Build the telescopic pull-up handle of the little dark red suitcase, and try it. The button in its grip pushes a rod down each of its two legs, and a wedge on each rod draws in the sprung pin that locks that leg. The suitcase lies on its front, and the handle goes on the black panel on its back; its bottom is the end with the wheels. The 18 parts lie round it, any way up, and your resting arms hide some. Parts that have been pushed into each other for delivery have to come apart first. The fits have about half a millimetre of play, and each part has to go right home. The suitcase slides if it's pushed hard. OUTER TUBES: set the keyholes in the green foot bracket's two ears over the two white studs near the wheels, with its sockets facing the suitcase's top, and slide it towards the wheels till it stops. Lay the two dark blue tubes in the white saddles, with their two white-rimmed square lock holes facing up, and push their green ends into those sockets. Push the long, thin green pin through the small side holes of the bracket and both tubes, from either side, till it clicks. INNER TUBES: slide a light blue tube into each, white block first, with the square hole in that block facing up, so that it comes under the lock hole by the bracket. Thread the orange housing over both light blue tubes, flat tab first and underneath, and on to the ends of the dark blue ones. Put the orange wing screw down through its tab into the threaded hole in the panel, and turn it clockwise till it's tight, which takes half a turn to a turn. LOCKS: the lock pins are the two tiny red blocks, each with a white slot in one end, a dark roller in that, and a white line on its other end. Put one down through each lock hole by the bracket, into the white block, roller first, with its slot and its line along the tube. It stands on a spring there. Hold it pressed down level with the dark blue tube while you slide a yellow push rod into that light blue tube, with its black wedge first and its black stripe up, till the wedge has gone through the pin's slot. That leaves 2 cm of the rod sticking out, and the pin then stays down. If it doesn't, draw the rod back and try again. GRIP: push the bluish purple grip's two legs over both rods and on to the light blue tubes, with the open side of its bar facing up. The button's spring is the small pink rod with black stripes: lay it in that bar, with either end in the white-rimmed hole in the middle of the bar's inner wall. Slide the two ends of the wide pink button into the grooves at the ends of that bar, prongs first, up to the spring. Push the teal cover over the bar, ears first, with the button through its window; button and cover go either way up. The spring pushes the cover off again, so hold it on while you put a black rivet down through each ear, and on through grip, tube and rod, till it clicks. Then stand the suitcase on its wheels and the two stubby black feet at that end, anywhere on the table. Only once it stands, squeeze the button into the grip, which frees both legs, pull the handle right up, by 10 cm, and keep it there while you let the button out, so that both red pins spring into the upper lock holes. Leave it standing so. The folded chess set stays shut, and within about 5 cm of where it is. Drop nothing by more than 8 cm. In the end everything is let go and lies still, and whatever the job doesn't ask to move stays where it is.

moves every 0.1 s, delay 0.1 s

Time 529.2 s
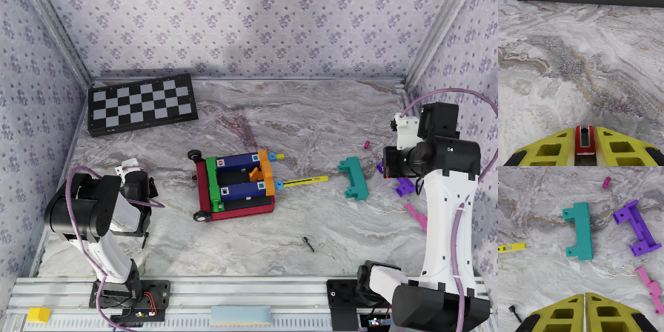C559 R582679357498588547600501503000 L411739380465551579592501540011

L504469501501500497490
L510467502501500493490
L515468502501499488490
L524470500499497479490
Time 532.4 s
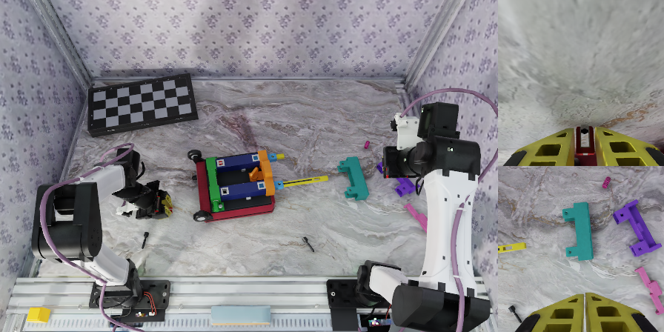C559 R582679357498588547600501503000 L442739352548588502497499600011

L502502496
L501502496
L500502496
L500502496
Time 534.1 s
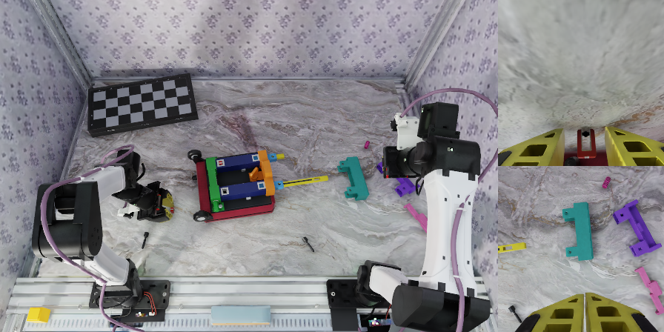C559 R582679357498588547600501503000 L443740352550587502496499600025

L499500498
L495487498
L491474497
L490465497503508501517
L490456502509515502517
L496457506517527502509
L499461505521535503500
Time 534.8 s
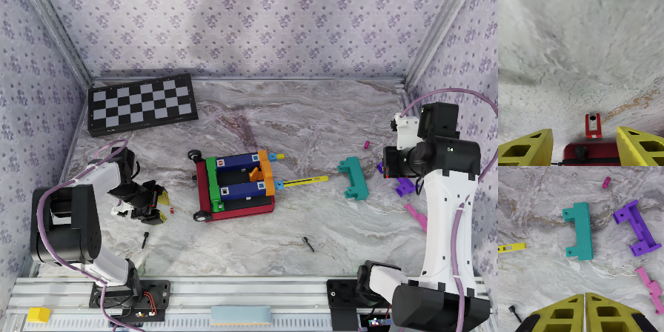C559 R582679357498588547600501503000 L440734351548588499505498600041

L501467502523541503500
L502469503525544503500
L503469505526547503500
L503469506527548503500
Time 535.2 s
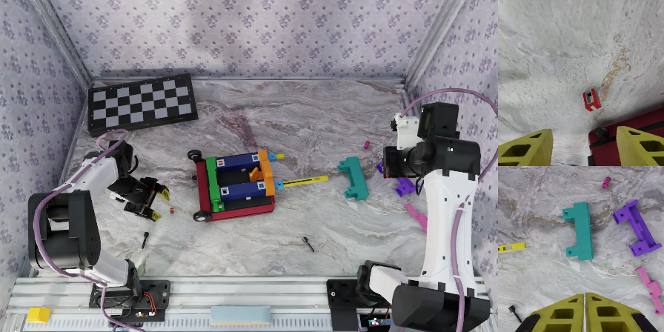C559 R582679357498588547600501503000 L440730350545589497537485592041

L502470507528549503500
L502471506528549503500
L502472507528549502500
L503472508527550502500
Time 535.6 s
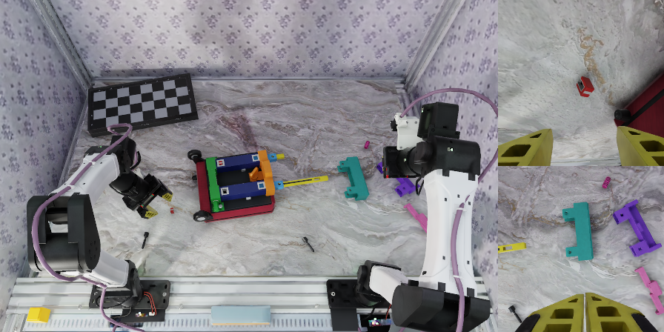C559 R582679357498588547600501503000 L440726350541591495576469558041

L503473508527550502500
L503474508527550502500
L503475507527550502500
L503475508527551502500
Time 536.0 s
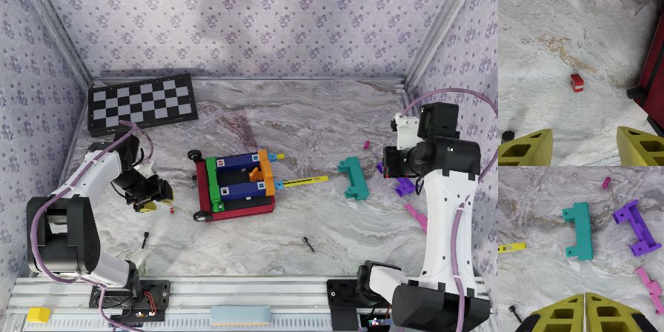C559 R582679357498588547600501503000 L440725350538593494591464518041

L503476509527551502500
L503477510526551501500
L503479509525551501500
L504479510525551501500
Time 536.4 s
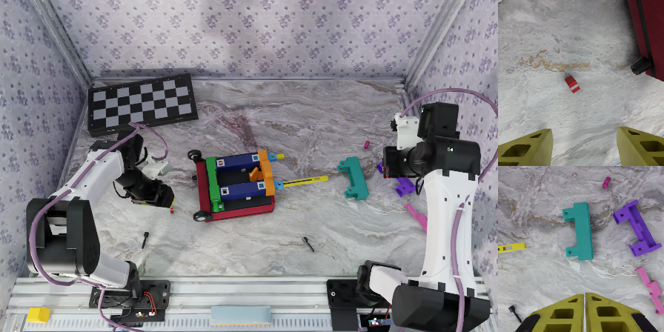C559 R582679357498588547600501503000 L440724350533594494587467464041

L504480509525551501500
L504481510525552501500
L504482511524552501500
L505483511524551501500
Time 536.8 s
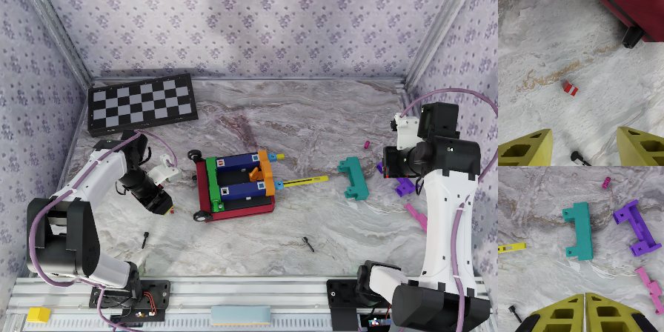C559 R582679357498588547600501503000 L440724349529595493565475428041

L505485512523548500500
L505486512522545500500
L505490513520538499500
L506494513518533499500
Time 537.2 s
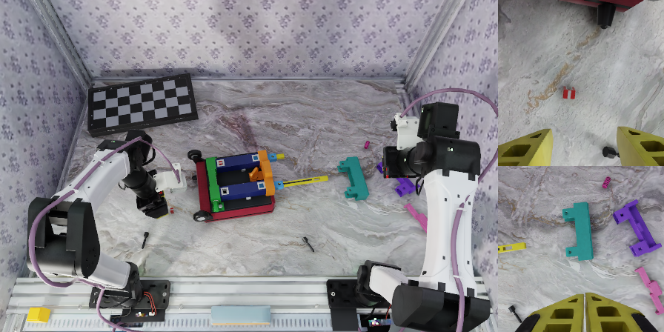C559 R582679357498588547600501503000 L441725349525597494524487404041

L506500511515523498500
L507505510512515498500
L507501511510509498500
L507495513509506498500
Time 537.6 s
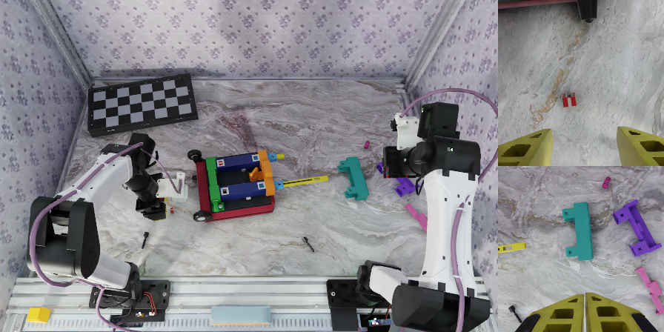C559 R582679357498588547600501503000 L441729349524597495508492401041

L506491514509504497500
L505491511507504497500
L505491510507503497500
L505491509506503497500
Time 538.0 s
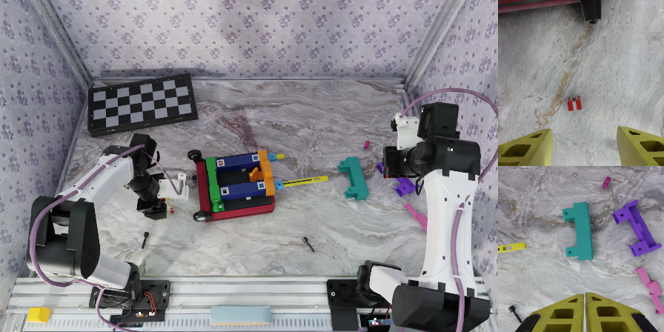C559 R582679357498588547600501503000 L441729350524597497506495400041

L505491508506502498500
L505491507505502498500
L504492506504501498500
L503493505503501498500
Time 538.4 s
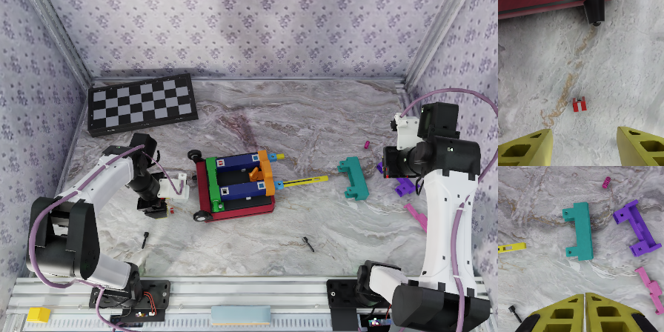C559 R582679357498588547600501503000 L442728351524597499504498400041

L503494504
L503495504
L502496503
L501498502
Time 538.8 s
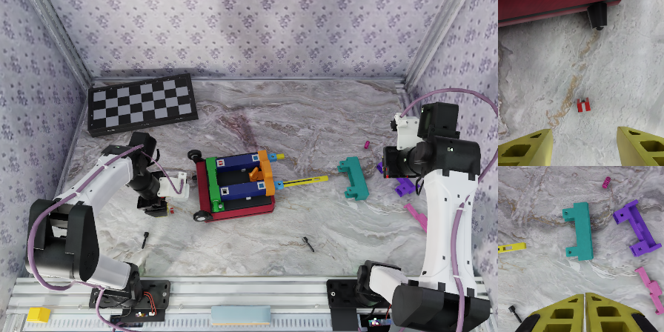C559 R582679357498588547600501503000 L442727352525597500504500400041

hold
hold
hold
L500511499500494500500
L501521498500487500500
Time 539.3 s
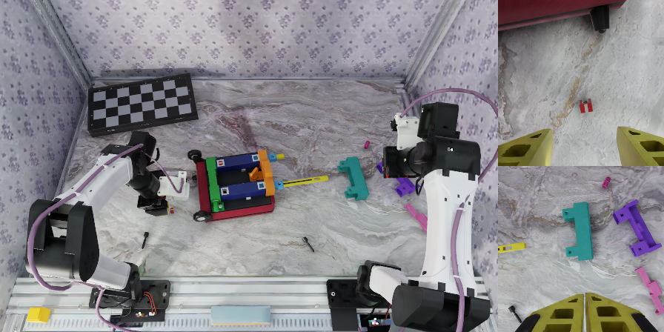C559 R582679357498588547600501503000 L442727353526597501504500400041

L501527496499487500500
L501530494498489500500
L501527498499492501500
L502527499499494501500
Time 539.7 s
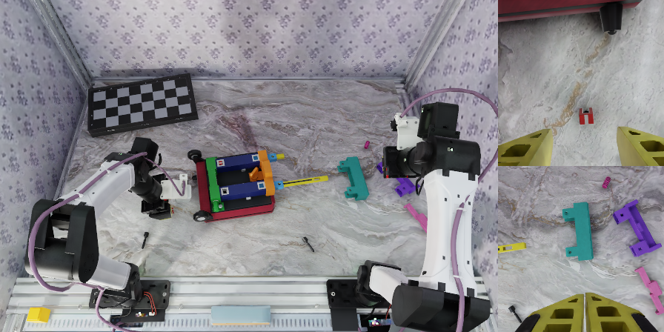C559 R582679357498588547600501503000 L443732352526596505512502401041

L501522497497496501500
L498519495496496501500
L497515494496497502500
L497514492496497502500
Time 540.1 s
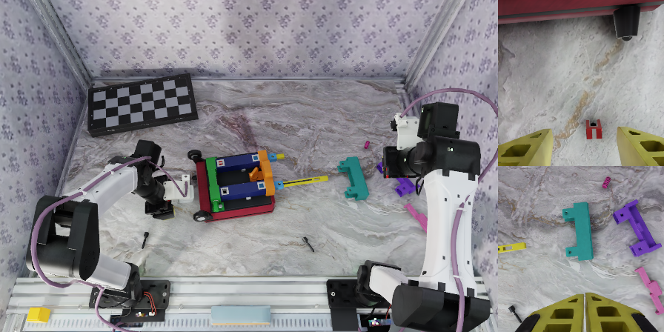C559 R582679357498588547600501503000 L444734354527596507514504401041

L497514491495497502500
L496514490495497502500
L497512492495498502500
L497507495497499501500
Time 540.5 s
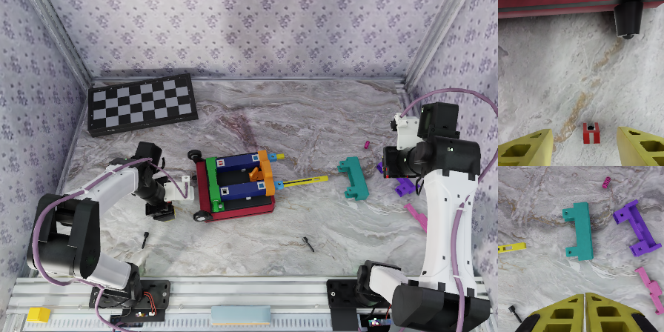C559 R582679357498588547600501503000 L444737352527596505516501401041

L498503498
L498501499
hold
hold
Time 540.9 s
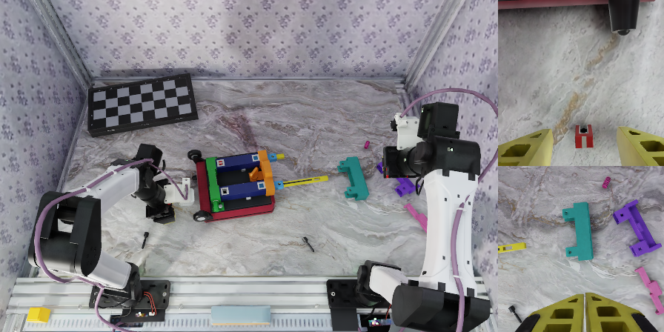C559 R582679357498588547600501503000 L444738352526596504516499401041

hold
L499500500500500501460
L499500500500500501460
L500500500500500501481
L499500500500500500490
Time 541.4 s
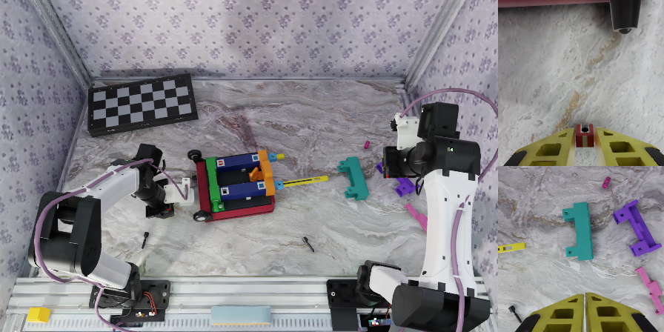C559 R582679357498588547600501503000 L444738352526596504516500401011

L499500500500500500490
L499500500500500500490
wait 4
R505498506500492500500 L501485500
R510497513501485500500 L502470499
R509505522502471500500 L507452500
R501511527503458500500 L512437502
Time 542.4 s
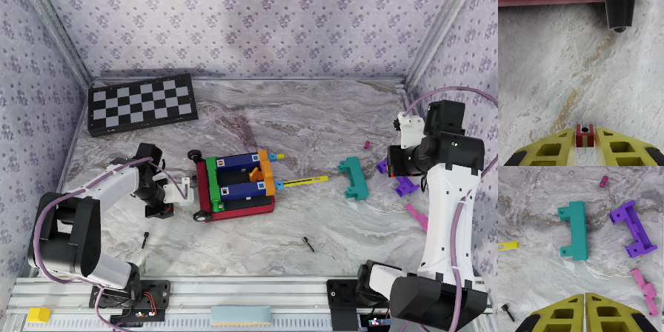C559 R587681360495590544599500510000 L444733352525597504516500401011

R489522525504449500500 L523427500
R482528521505444499500 L529424494498498501490
R475535514506443500500 L538425492496497501490
R471543507504442500500 L542427490495496501490
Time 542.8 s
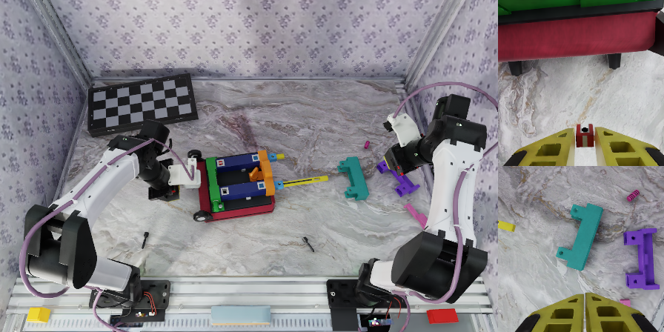C559 R586689366479591537587500549000 L452714356526596508513505401011

R468548504502443502500 L550445491494494501490
R465547503502443504500 L556465493493493502490
R461544502503444507500 L552494495493493502490
R459541500503445510500 L546511499495492501490
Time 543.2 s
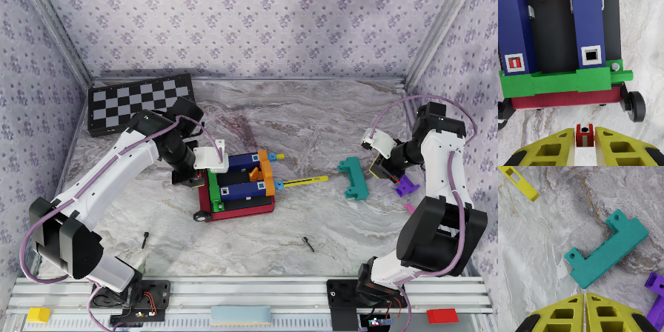C559 R580705368464591519550501587000 L472697356527596507511504401011

R459534500503450512500 L532520503498492500490
R459528500503455514500 L526520508501493499490
R463519501503465514500 L517518510502495498490
R466510503503472514500 L512519508502497498490
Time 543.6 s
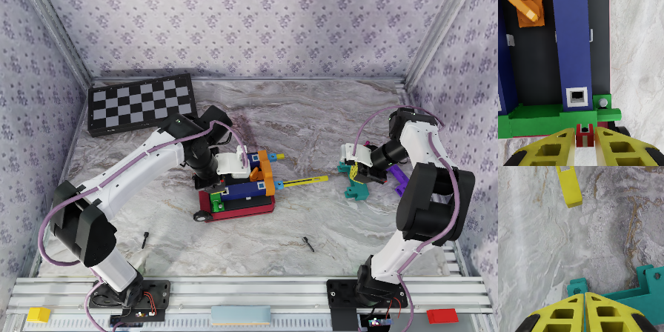C559 R569720369452588496499504600000 L481704355524597503516499401011

R469503503503482511500 L508517507502497498490
R471500501501489509500 L507516506502498498490
R472499496499494508500 L508510506503499497490
R473501493497497507500 L508505506503499497490
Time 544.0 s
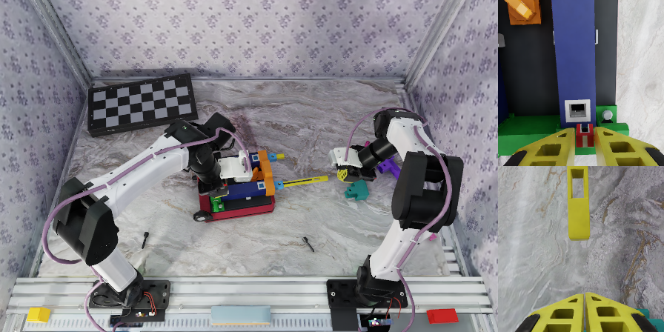C559 R563723371450586493484498599000 L481709355523597503518499402011

R479501492496499507500 L507501506503499498490
R484500490494500506500 L507499505502500498490
R488498490494502506500 L506499504
R489498490494502506500 L505499504
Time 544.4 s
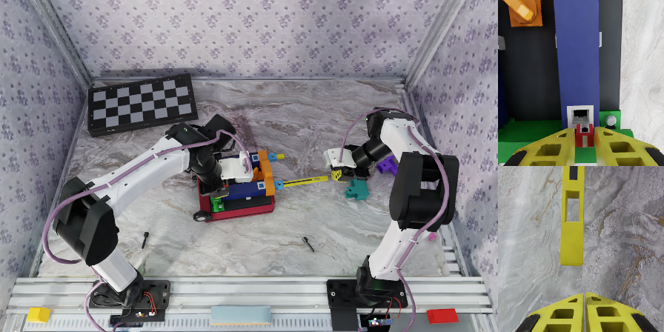C559 R560723372449586494481496598000 L482710355524597505518500402011

R489498489493502506500 L505499503
R489497489493502506500 L504499503
R490497489494501505500 L503498502
R493498489494501503500 L502498501
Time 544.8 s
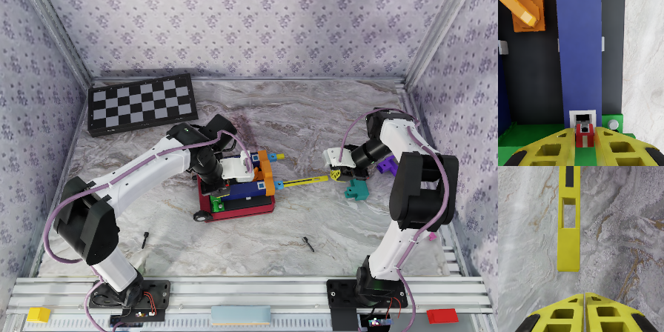C559 R558723372447584494482496598000 L483710356524597505518501402011

R496499491495500502500 L502497501
R498499494496500501500 L501497501
R500500497 L501497501
L501497501
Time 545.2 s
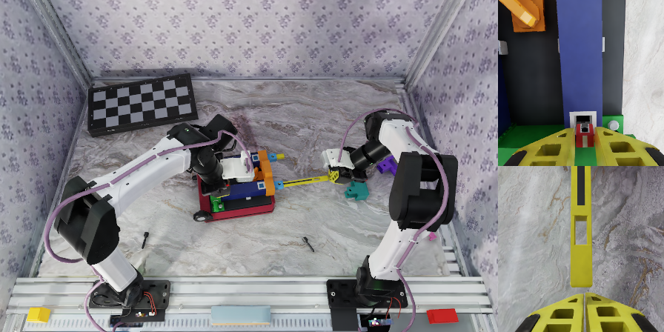C559 R557723370444582490482500598000 L483710356524597505518501402011

L501497501
L501497501
R501500502 L501498500
R501500502
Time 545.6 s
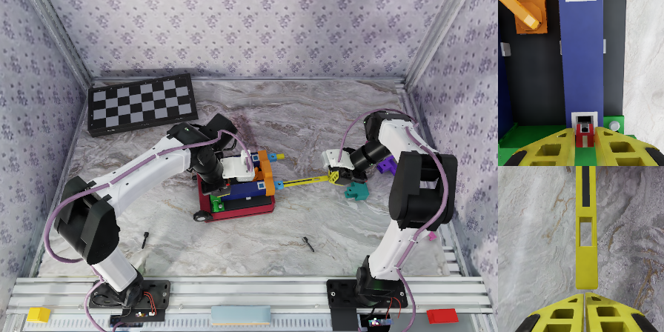C559 R557723369444582489482501598000 L483710356525597506518501402011

R501499502
R501499502
R501499502
R501499502
R501499502
R501499502 L500502499
L501503499
L501505499
L501507499
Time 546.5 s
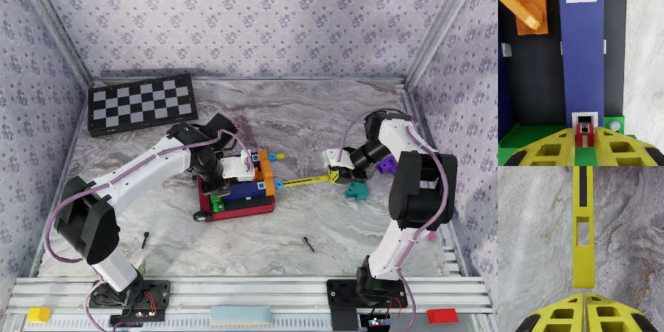C559 R557723369444582489482501598000 L483710357525597506518501402011

L500509499
L500511498
L499513497
L498515496
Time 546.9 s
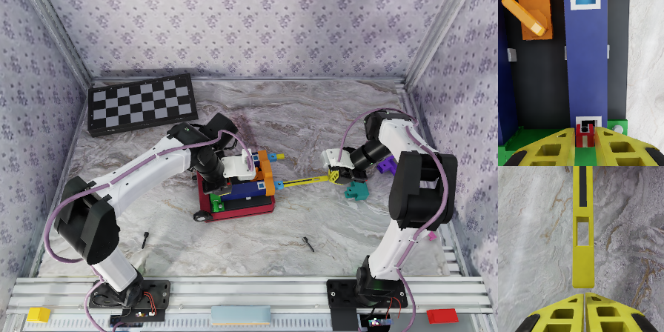C559 R557723369444582489482501598000 L484710357526596507518503402011

L497516496
L497516496
L498513496
L498512497
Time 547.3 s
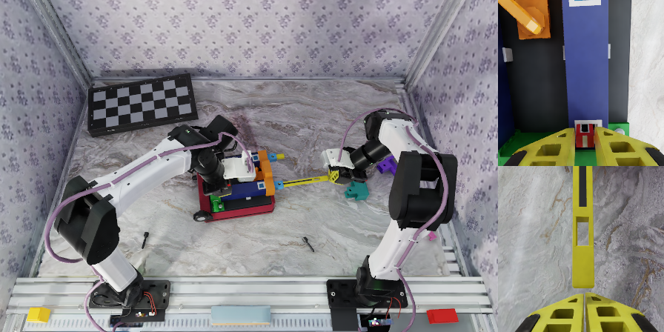C559 R557723369444582490482501598000 L484711357526596507518503402011

L498512497
L498512497
L498512496
L498512497
L498512497
L498512497
L498511497
L498512497
L498512497
L498511497
L498512497
L497510496
L497508496
L497506496
L497504496
L497503496
L497501495
L497501495
L497501495
L497501495
L497501495
L497501495
L497501496
L497501496
L498501497
L498501497
L498501497
L498501497
L498501497
L498501497
L498500497
L498500497
L498500497
L498501498
L498499497
L497497497
L500495500
L501495501
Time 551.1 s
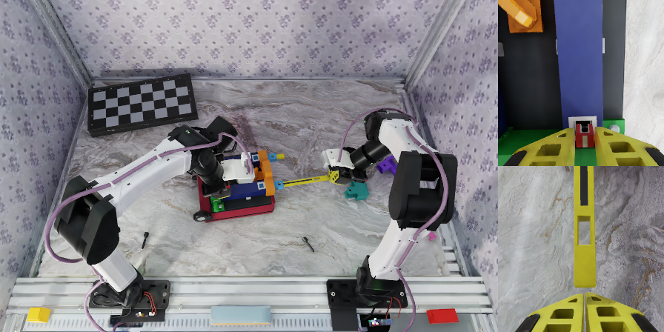C559 R557723369444582489482501598000 L483712356525597505518501402011

L501495501
L501495501
L501495501
L501495501
L500495501
L501495501
L501495501
L501496501
L501497502
L502498504
L503498506502499498490
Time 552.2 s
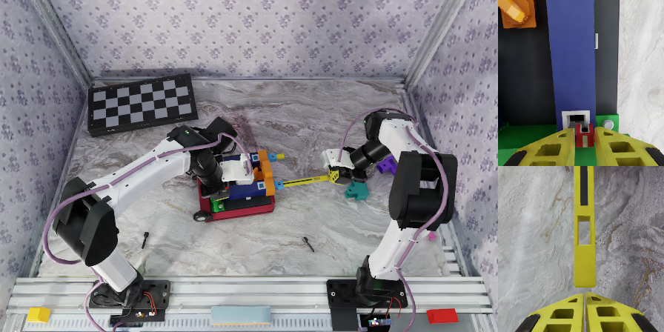C559 R557723369444582489482501598000 L483711355524597504517500402011

L503498506502499498490
L503497508502499498490
L504496510502499498490
L504497509
L503499507
L502502505
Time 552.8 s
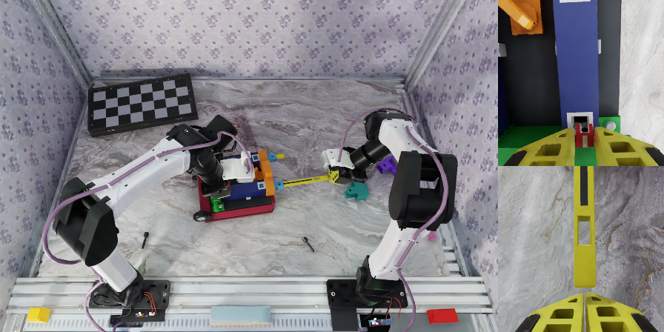C559 R557723369444582489482501598000 L483710355525597505518501402011

L501502505
L501502505
L501502504
L501502504
L501502504
L501502503
L501502503
L501503502
L501503501
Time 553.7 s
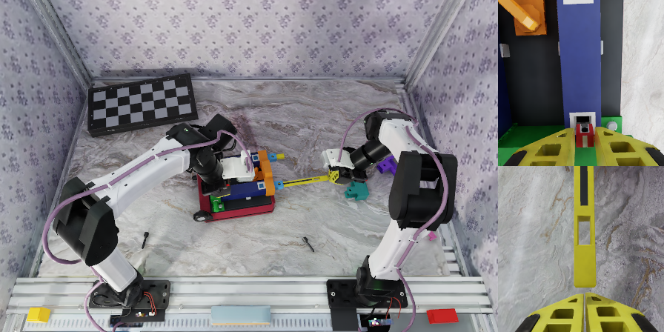C559 R557723369444582489482501598000 L483710356525597505518501402011

L501502501
hold
hold
L501501501
L500502501
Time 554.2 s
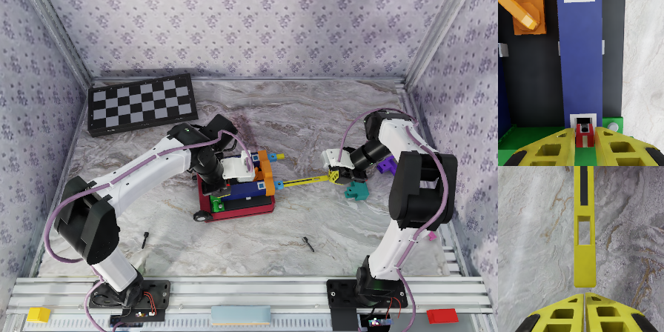C559 R557723369444582489482501598000 L483710356525597505518501402011

L500503500
L500505500
L499506499
L498507498
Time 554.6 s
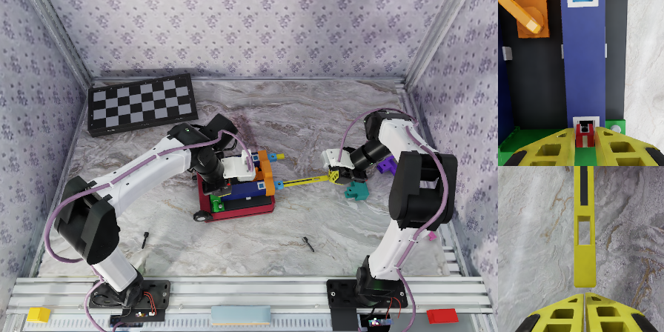C559 R557723369444582489482501598000 L484710357526596506518501402011

L498507497
L497507496
L497508496
L496508496
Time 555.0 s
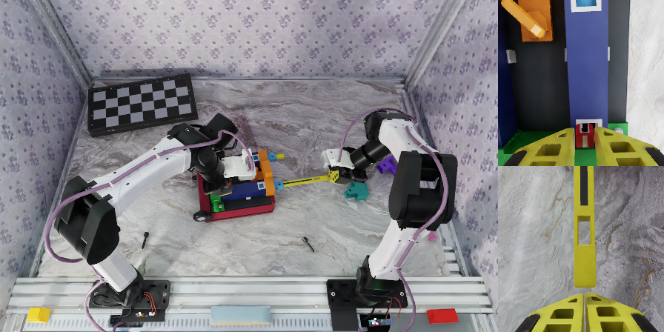C559 R557723369444582489482501598000 L484710357527596507518502402011

L496508496
L496507495
L497505496
L498502498
hold
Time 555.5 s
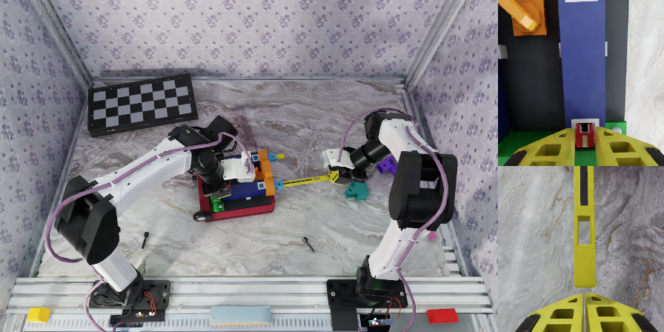C559 R557723369444582489482501598000 L484712356526597506518501402011

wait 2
L500502499
L500503500
L500504500
L500504501
L500503501
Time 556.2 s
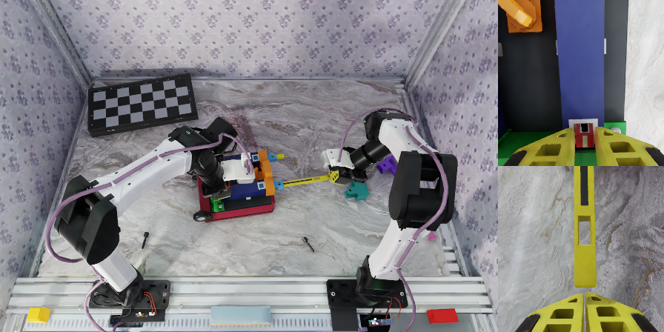C559 R557723369444582489482501598000 L483713356525597505518501402011

L500502500
hold
hold
hold
